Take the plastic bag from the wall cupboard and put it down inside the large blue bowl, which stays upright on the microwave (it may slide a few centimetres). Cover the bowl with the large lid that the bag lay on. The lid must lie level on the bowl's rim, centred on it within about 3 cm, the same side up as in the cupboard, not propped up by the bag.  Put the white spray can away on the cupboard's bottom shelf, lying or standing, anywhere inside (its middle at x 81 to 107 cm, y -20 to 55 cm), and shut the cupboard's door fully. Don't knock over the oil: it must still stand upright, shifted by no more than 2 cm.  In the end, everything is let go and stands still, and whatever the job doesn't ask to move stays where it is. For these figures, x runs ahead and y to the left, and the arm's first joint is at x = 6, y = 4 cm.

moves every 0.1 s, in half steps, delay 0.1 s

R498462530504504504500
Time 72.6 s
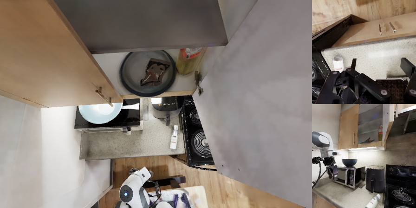C573 R480782215516597517402514513088e514683098

R499424560509510507500
R499390588513514511500
R502372604513518511500
R504368606511518509500
R504370606511518509500
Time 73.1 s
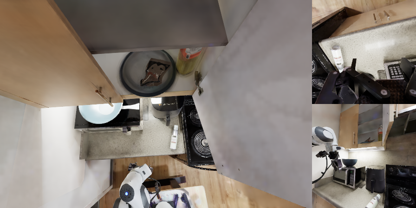C573 R479768226511596525402506519088e512683099

R504372606511518509500
R504372606509518509500
R504374606509520509500
R505372608509520509500
R505372610511520509500
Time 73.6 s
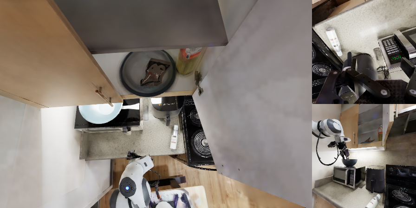C573 R478744245506594534404495529088e510679108

R507372610511520509500
R513374607515520509500
R519372607519522509500
R526372606527524508500
R532370606533524509500
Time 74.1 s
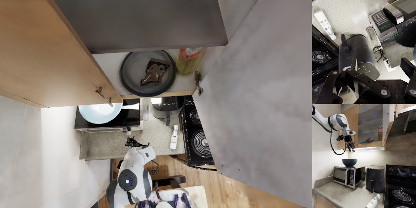C573 R479720264503589545409484538088e509677119

R535370608539526509500
R537370607543526511500
R537370607545526510500
R535370608545526510500
R535370608545526510500
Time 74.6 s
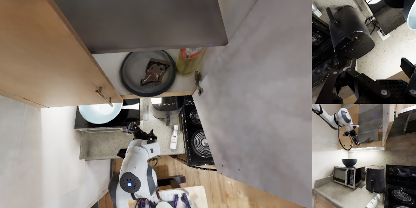C573 R486694283506574567418466545088e508676127

R535368610545524510500
R535368612545524510500
R535366612547524512500
R535366614547524512500
R535364614547524512500
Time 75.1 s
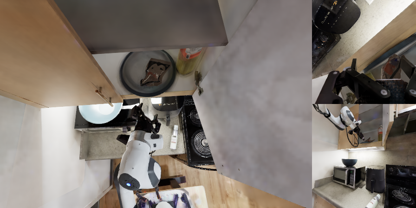C573 R492673299514554583426450545088e508676135

R525402584533516511500
R515438557521508508500
R507468534510504505500
R503480518506502504500
R503484510
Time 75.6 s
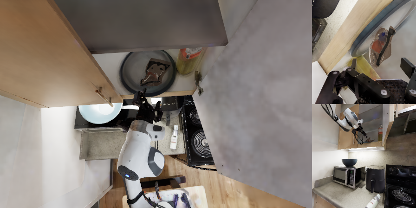C573 R496660310518542589432440542088e510676146

R505488508
R504492506
R504496506
R502500504
hold
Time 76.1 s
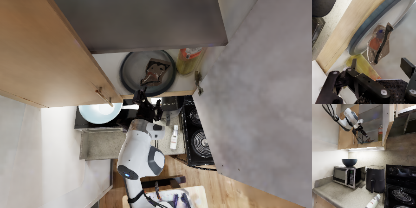C573 R496658311519540590433438542088e510677147

hold
hold
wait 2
R499510510
R498518522500502498500
R501522534
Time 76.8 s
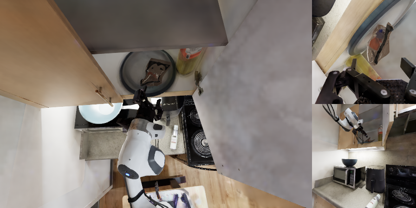C573 R496658312519540590433439542088e511677148

R503520544
R508512548
R510506547
R508502548
R506502548
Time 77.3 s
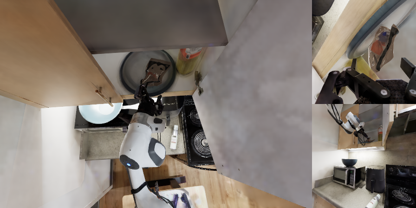C573 R498662320520540590433439542088e513678155

R506502548
R504504548
R504504548
R502506546
R502508546
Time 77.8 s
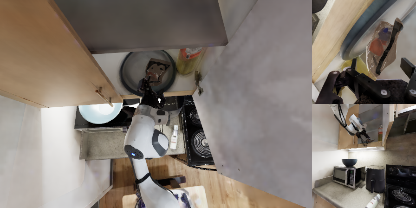C573 R500662327519539590433438541088e515681162

R501508544
R501508542
R499508540
R499508534
R496508530
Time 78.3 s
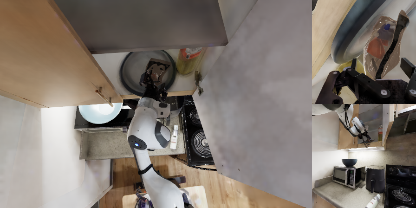C573 R502663335519538590433437540088e516685171

R496508520
R495506510494502498500
R492506503494502496500
R492504499494502496500
R492506497494502496500
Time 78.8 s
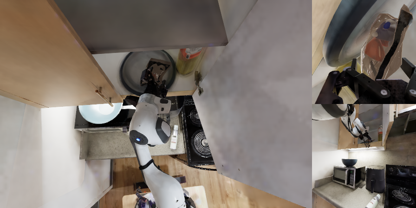C573 R502663338519538591434436540088e517687175

R494506496494502496500
R496506496496500496460
R498504498498500496460
R502504500498500496460
R502502500498500498460
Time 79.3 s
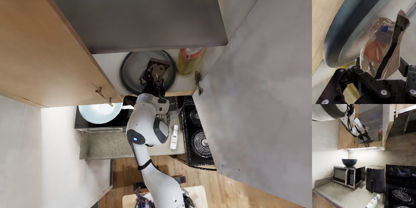C573 R501663338520540590434438542069e516687175

R502502500498500498460
R500504500500500500460
R500504502500500500460
R500504500500500500460
R500504500
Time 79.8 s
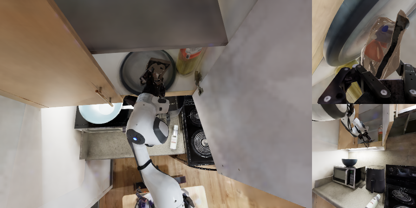C573 R501663338520540589433439543062e516687175

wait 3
R500494496
R499486492
R501478488
R501470484
R503462482
R500458478
R498464480
R495474482
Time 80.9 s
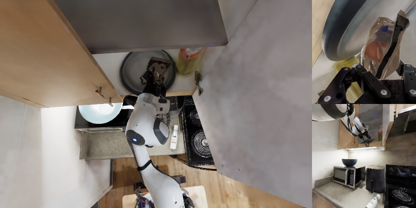C573 R502660337521539590433439542062e516687175

R495482486
R495488488
R495488488
R495488488
R495488488
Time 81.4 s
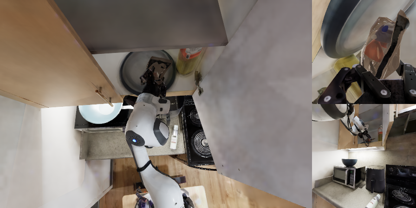C573 R502659336521539589433439542062e515687175

R497492490
R498496494
hold
hold
R502504502
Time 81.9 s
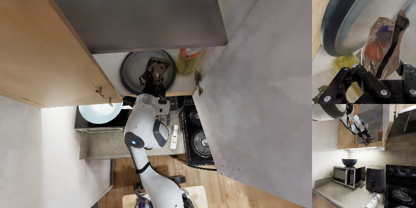C573 R501657335520540589433439543062e515687175

hold
hold
hold
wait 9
R488498471492498499490
R479500443484496497490
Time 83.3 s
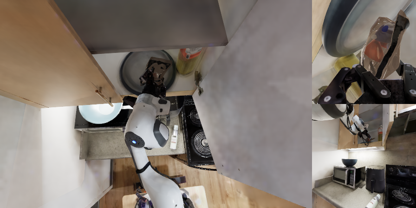C573 R501658335520541589433439543062e515686174

R471502416475496494490
R477498416477498494490
R478498405475500492490
R480504401473500492490
R480508397469500490490
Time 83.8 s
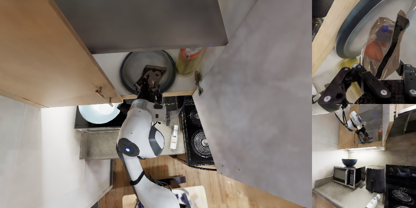C573 R496657324518551584431446547062e513684169

R485506415475500492490
R483506413475500492490
R479508411475500492490
R474510404471498492490
R478506424479498494490
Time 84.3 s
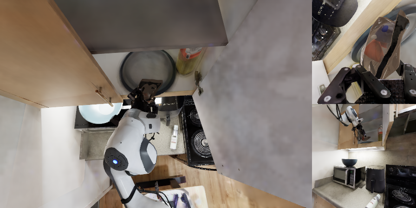C573 R491659308519564575428457555062e511681162

R470510428480498496490
R464520431478498496490
R460528431478496496490
R451538440480494498490
R448544446480494500490
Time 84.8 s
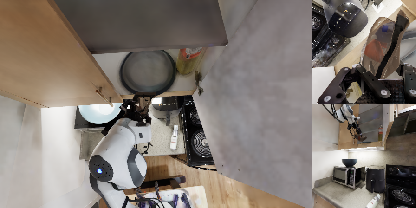C573 R482664295518574565425468558062e509680158

R446556450482496499490
R445562458482496499490
R445566462484496501490
R445568466486498501490
R460552471490502503490
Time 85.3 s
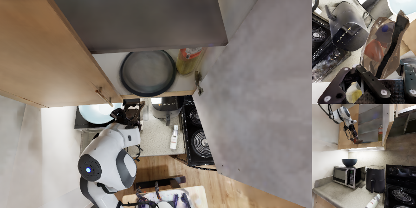C573 R471675289515581557422474556062e507679156

R458550473492502503490
R454552474492502503490
R446558472490500505490
R456546477494502504490
R450544482496500504490
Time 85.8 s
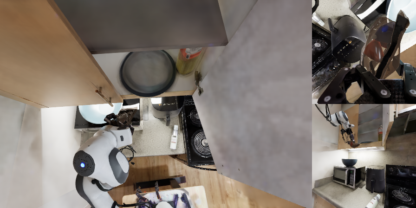C573 R460688284512586550420479555062e506679155

R445544488498500506490
R433548491499498508490
R446536496500500506490
R440534505503498508490
R433534513503496510490
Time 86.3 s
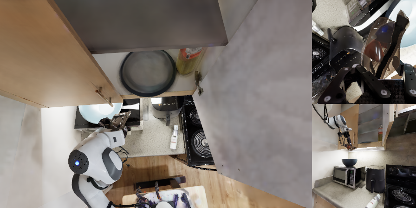C573 R450697281509588547418480553062e505679155

R421540518505494514490
R433532517505496512490
R429532520505496512490
R424530522505496514490
R414534527507494515490
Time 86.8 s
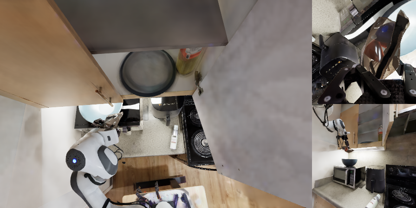C573 R439704282503588547416477549062e504680157

R428526526507496513490
R426530530509496511490
R424530534509494511490
R415532537511494511490
R432524533511496509490
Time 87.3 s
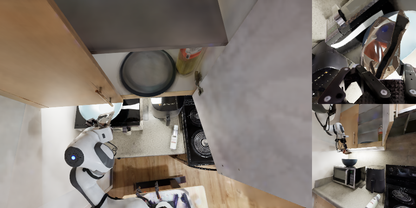C573 R425712286493588548415470543062e503682162

R435526543513496509490
R436528555515496509490
R435530563517494509490
R438534577521494508490
R445534589523494508490
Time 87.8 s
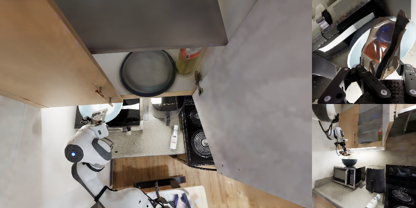C573 R415719291488585552413465536062e501685168

R449534596525496506490
R464518575518498505490
R466520575517502507490
R466522579517504509490
R468524581517504509490
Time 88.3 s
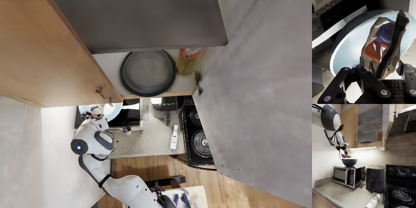C573 R409727303484579559413461529062e500690177

R466542581511508511490
R468556579507514511490
R469548567505514512490
R471554559501518514490
R472552550497520514490
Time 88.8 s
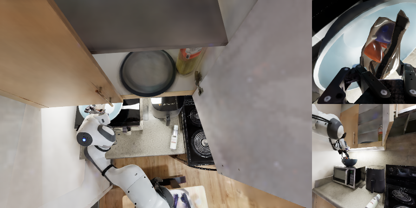C573 R407738314483578561416457532062e497697185

R475546544497520514490
R477542542497518512490
R479536538497516510490
R483528533499516510490
R484524527499514508490
